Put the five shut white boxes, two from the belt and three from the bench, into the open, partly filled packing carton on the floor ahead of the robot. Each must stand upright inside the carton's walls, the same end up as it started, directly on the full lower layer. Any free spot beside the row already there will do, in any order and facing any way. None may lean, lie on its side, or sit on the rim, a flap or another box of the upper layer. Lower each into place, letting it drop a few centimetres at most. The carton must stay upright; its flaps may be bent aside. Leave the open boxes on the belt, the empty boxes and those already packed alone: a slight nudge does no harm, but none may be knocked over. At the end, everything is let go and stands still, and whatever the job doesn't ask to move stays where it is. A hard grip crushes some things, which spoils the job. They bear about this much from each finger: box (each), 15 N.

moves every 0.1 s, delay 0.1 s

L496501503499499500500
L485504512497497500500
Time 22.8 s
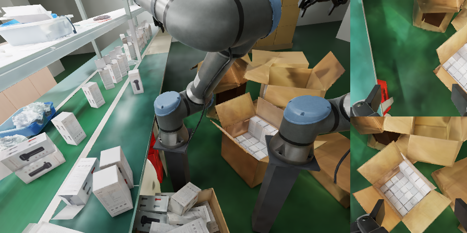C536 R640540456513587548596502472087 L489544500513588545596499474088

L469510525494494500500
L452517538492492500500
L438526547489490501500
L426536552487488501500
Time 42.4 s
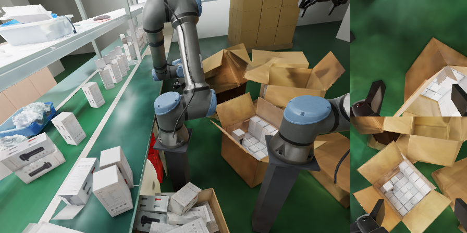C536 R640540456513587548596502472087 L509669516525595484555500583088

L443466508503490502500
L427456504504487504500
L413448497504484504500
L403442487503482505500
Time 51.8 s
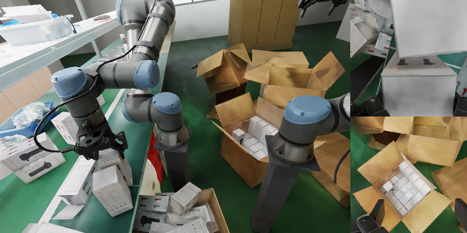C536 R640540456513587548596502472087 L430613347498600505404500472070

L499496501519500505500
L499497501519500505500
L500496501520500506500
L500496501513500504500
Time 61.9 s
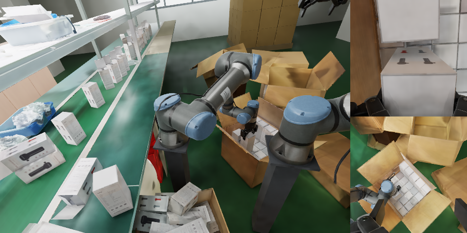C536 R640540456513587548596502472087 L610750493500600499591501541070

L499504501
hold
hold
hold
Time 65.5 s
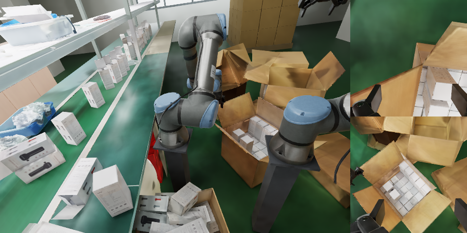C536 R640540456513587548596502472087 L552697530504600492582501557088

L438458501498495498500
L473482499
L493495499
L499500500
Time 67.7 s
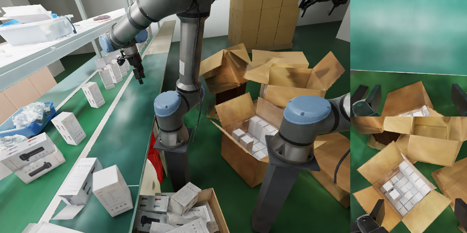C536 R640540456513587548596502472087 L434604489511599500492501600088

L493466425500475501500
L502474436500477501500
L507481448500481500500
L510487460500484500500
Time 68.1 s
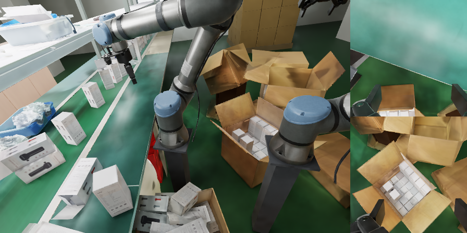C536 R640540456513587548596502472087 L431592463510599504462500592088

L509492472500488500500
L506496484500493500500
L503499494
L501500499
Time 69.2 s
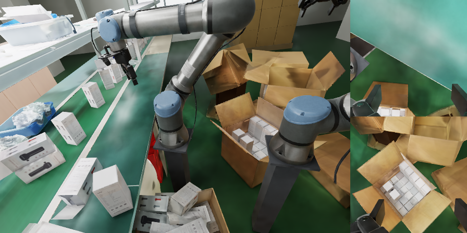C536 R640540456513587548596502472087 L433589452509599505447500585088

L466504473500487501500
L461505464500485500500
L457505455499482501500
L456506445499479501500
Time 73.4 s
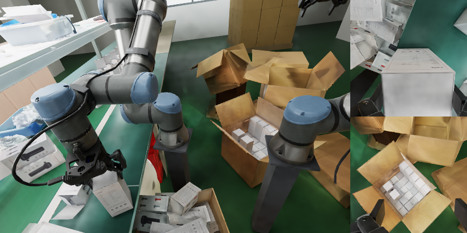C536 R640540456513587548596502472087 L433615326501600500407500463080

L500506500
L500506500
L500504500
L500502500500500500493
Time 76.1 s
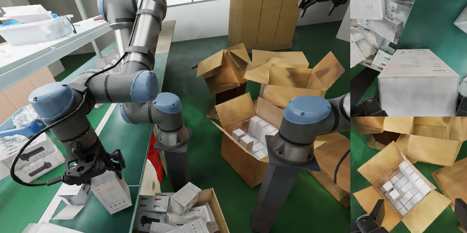C536 R640540456513587548596502472087 L433613326499600505407500463074

L499497501519500508500
L499496501518500508500
L500496501519500508500
L500496501512500505500
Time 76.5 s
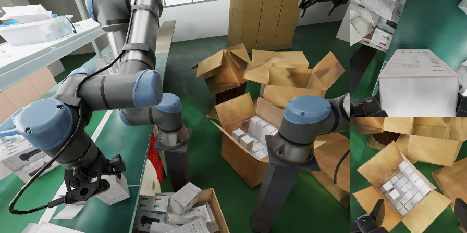C536 R640540456513587548596502472087 L433611326488595528407500463074

L500497500505500502500
L500498501
hold
hold
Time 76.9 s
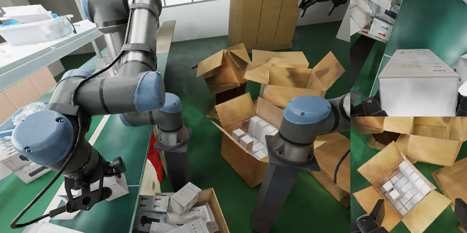C536 R640540456513587548596502472087 L433610326485593535407499463074

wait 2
L502492495499499499500
L509468480494497495500
L519433463487494491500
L528400455480490487500
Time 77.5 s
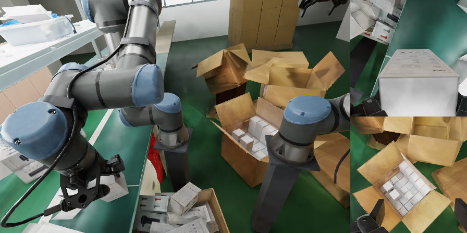C536 R640540456513587548596502472087 L435603322488595530408501461074

L533377460476487485500
L534366472475485485500
L532370488476485488500
L527391501480487491500
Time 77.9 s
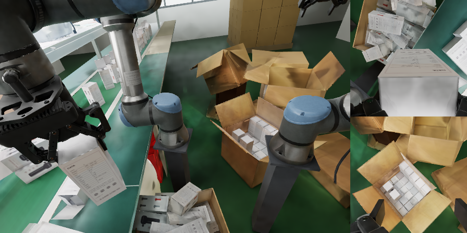C536 R640540456513587548596502472087 L446560309503600501416503446074

L518429506487491494500
L509468504494496497500
L502493501
hold
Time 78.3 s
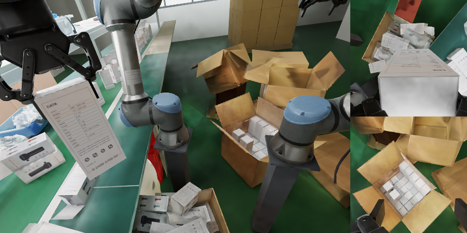C536 R640540456513587548596502472087 L452536310511598487422500437074

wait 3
L497500501
L490501505500504500500
L480503511501508500500
L469505518501512500500
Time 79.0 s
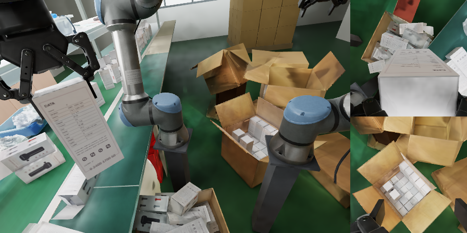C536 R640540456513587548596502472087 L450536311511598486420500439074

L460506525501515500500
L452507533501519500500
L447509541501523500500
L444510550501526501500
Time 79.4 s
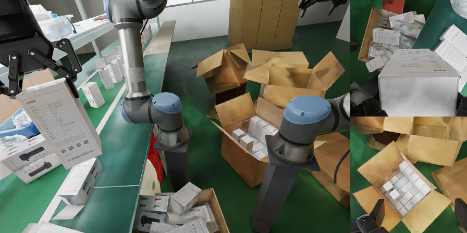C536 R640540456513587548596502472087 L435538321508599486410501457074

L444512560501529500500
L446512569502531500500
L449514577502533499500
L456515584502534500500
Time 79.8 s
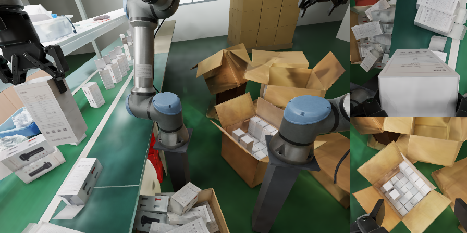C536 R640540456513587548596502472087 L415543343502599486400501493074

L464517591502536500500
L473517596502537500500
L483517598502538499500
L494518599501538499500
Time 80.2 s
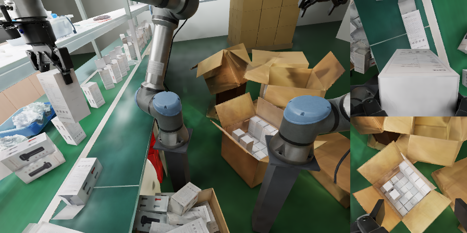C536 R640540456513587548596502472087 L402549376497599489407501538074

L506518597501538499500
L516519594501538499500
L526519589502537499500
L534519582501537499500
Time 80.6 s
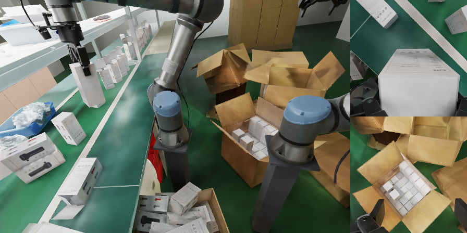C536 R640540456513587548596502472087 L405556412493600493436501577074

L540518574501535499500
L545518566501534498500
L548517557501532498500
L549516549501531498500
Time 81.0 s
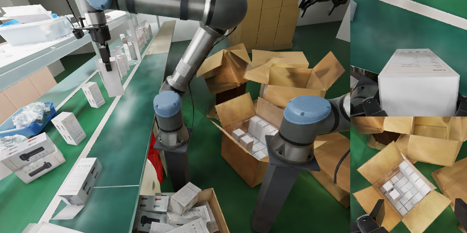C536 R640540456513587548596502472087 L419562439493600497475501597074

L548515540500528499500
L546514532500525499500
L542513525500522500500
L536510519500519499500
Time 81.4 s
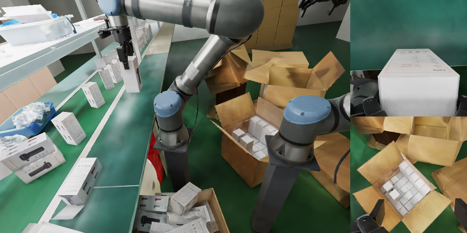C536 R640540456513587548596502472087 L436568453494600500510501599074

L529508514500515499500
L522506509500511499500
L514504505500506500500
L506502502
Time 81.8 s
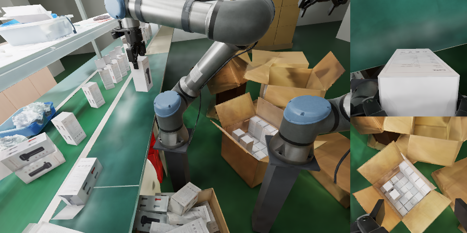C536 R640540456513587548596502472087 L446571458495600501528500596074

hold
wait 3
L500500501
L502501504500503500500
L505503510500506499500
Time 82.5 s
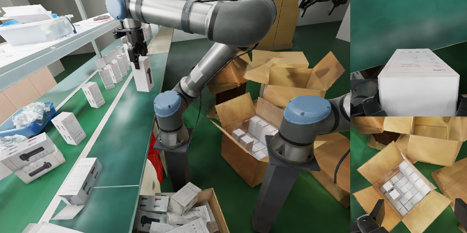C536 R640540456513587548596502472087 L447571459495600501529500596074

L508506516500510499500
L512509521500512499500
L517510525500515499500
L522512529499518499500
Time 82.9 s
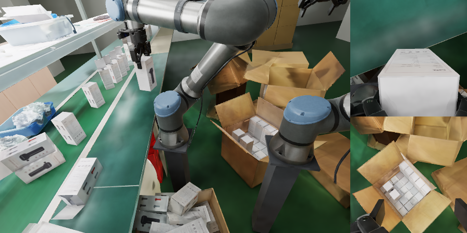C536 R640540456513587548596502472087 L451573464496600502541500591074

L528514532499520499500
L534517534499522499500
L542519535499524498500
L550522535499526498500
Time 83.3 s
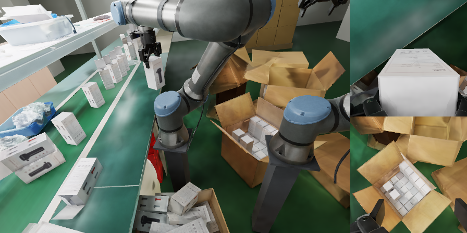C536 R640540456513587548596502472087 L461578476497600502563500578074

L558524533498527498500
L566526529498528499500
L574528523498529499500
L581530516498531499500
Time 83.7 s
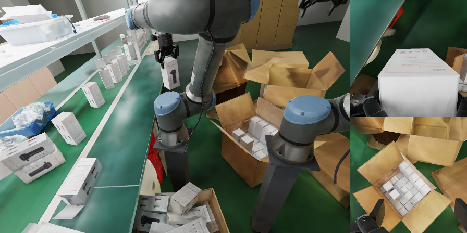C536 R640540456513587548596502472087 L483587488500600500585500552074

L585531508498531499500
L589532499498531499500
L592534488498531500500
L593535478498531500500
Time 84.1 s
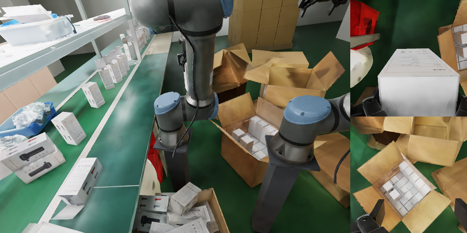C536 R640540456513587548596502472087 L514598490500600498599500515074

L590536468498531500500
L586535459498530500500
L581536450497529500500
L575535443498528501500
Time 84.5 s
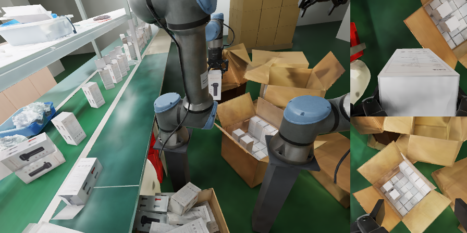C536 R640540456513587548596502472087 L546611479499600496597500476074

L566534438498527501500
L558532435498526501500
L549530435498524501500
L541528436498522501500
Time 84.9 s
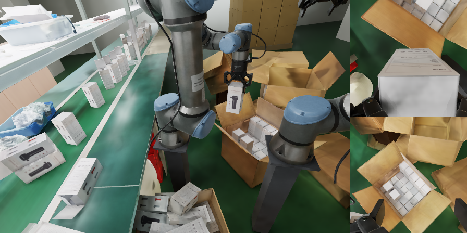C536 R640540456513587548596502472087 L570623457496600494584500445074

L533526439499519501500
L526523445499517501500
L519519451499514501500
L513515461499511501500
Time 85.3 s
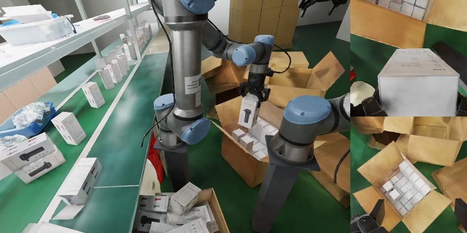C536 R640540456513587548596502472087 L582632435494600494568500427074

L509512470500508500500
L505508482500505500500
L502504492
L500501498
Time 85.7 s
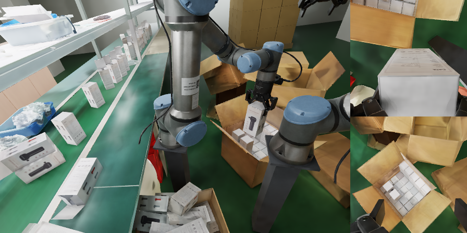C536 R640540456513587548596502472087 L586636426493600495561500421074

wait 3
L503501501
L509506507500496500500
L519514514501491500500
L528523523501486500500
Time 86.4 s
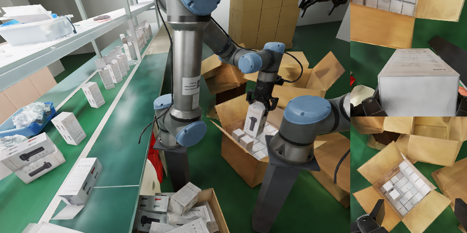C536 R640540456513587548596502472087 L588637427493600495563500422074

L536532530502483500500
L541541536502479500500
L545552540502476499500
L545563543502474499500
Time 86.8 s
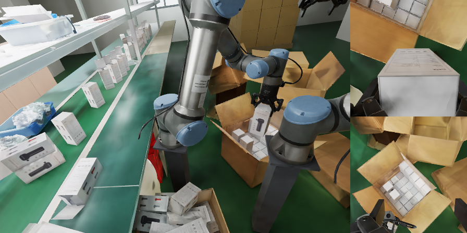C536 R640540456513587548596502472087 L601650438494600496579502438074

L543573545502472499500
L539582544502471500500
L534591543502470500500
L527598539502470500500
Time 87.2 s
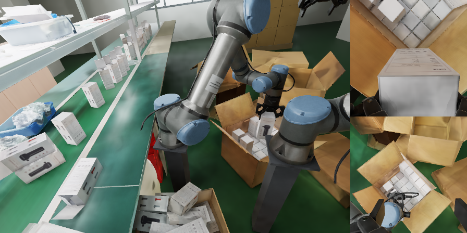C536 R640540456513587548596502472087 L616677454496600496595502469074

L519601535502470499500
L512602531502470499500
L505599525502472499500
L498595519501474500500
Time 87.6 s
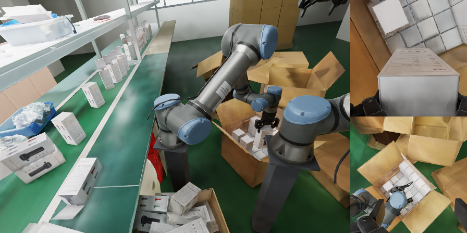C536 R640540456513587548596502472087 L624713466499600498600502507074

L493586513501477500500
L490576509501480499500
L490562505501483499500
L490547503501488499500
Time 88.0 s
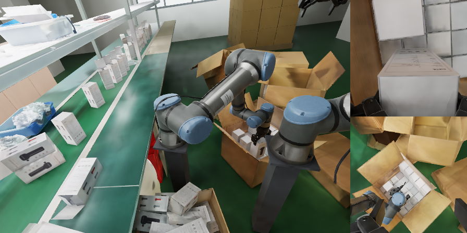C536 R640540456513587548596502472087 L621744471500600499594501535074

L494528502500492500500
L496512501500497500500
L499503501
hold
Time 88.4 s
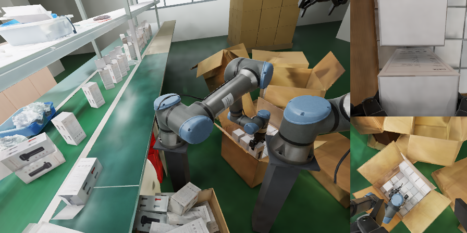C536 R640540456513587548596502472087 L620754471500600500590500543074

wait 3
L499506501
L499512501
L499516501
L500515500
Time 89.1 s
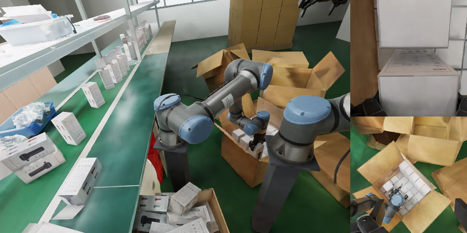C536 R640540456513587548596502472087 L619756471500600500590500543074

L500510500
L500507500
L500502500500499500507
L500500500500499500507
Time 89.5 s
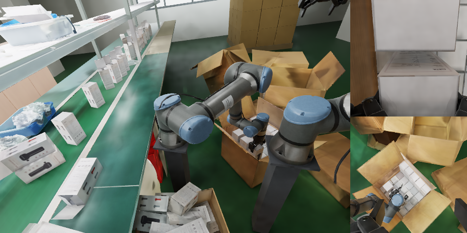C536 R640540456513587548596502472087 L619760471500600500590500543074

L500493500500500500507
L500487500
L501482501
L501482501
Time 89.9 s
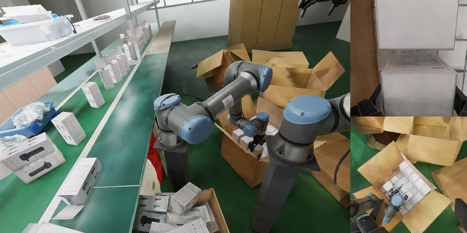C536 R640540456513587548596502472087 L619758471500600500590500543081

L501482501
L501484501
L500485500500500500507
L500485500500500500507
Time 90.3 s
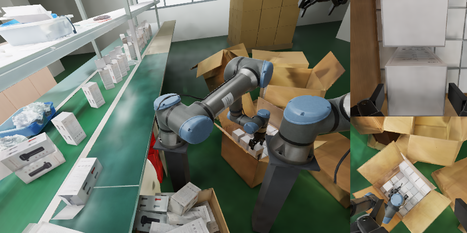C536 R640540456513587548596502472087 L619752471500600500590500543081

L500489500500500500507
L501495501
hold
hold
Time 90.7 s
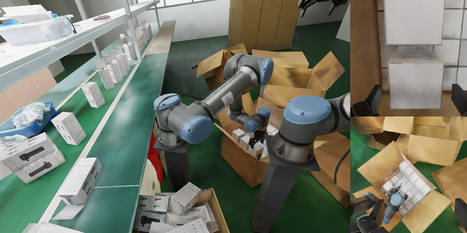C536 R640540456513587548596502472087 L619749472500600500590500543088

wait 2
L499495505
L496483520501500499500
L491464543502500497500
L482444566504501495500
L471427584506501494500
L456413596508502494500
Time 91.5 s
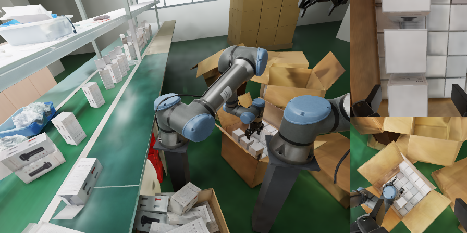C536 R640540456513587548596502472087 L614735488504600503590496542088

L439401603510502494500
L456434567507501496500
L443429565508501497500
L422417569510501498500
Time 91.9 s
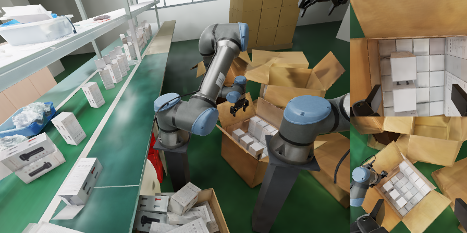C536 R640540456513587548596502472087 L596706519510599513591486540088

L429425560509501498500
L422425551510501500500
L402417546512502502500
L413427540511501502500
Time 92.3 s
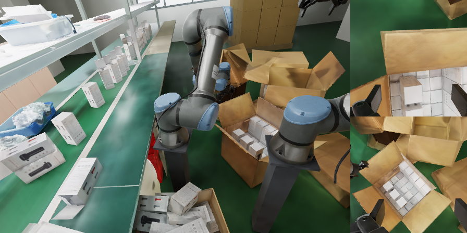C536 R640540456513587548596502472087 L568678540511596524591480536088

L410431526511501503500
L397427515512500505500
L409434513510500504500
L415441501510500506500
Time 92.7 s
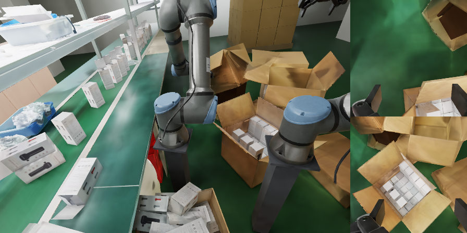C536 R640540456513587548596502472087 L530650550507592538592480532088

L408442490510500508500
L379425479513500512500
L395437470511500513500
L412448465509499513500
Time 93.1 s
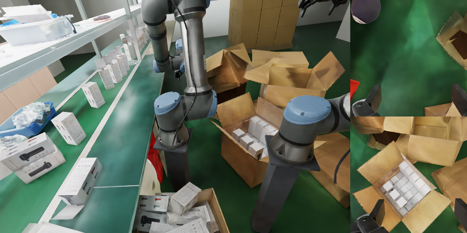C536 R640540456513587548596502472087 L495628545497587550594486530088

L428459464507498512500
L445469468505499510500
L461478474504499508500
L478487484503500505500
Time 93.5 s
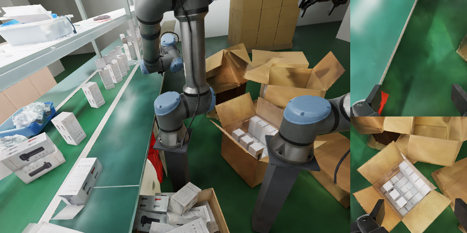C536 R640540456513587548596502472087 L470613533484581557595497531088

L491495493
L498499498
hold
hold
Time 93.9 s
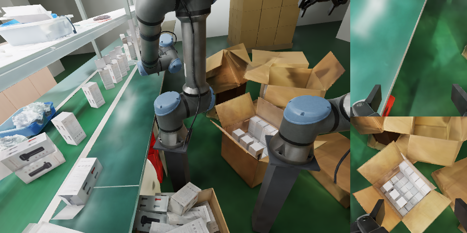C536 R640540456513587548596502472087 L466611530481579558595500531088

hold
L491499502500498500500
L467496507501493500500
L431492512502487501500
L395489511502481501500
L367487503503477502500
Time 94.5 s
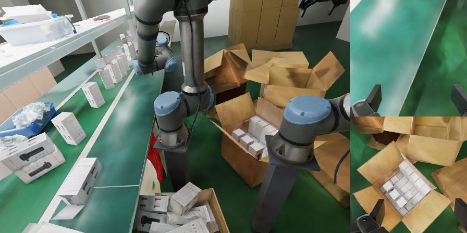C536 R640540456513587548596502472087 L450609533475578557591500541088

L348486488503474502500
L398491488502483501500
L396491476502483501500
L385492461502481502500
